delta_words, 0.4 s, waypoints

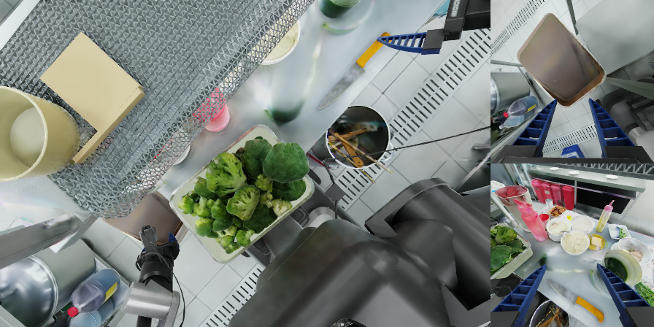R 280 463 275, -79 59 18, 22 0 98, 102. L -289 838 -287, -25 94 23, 93 17 32, 63. Camera 752, 1 100 -2, 100 -1 0

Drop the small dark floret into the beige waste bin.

done
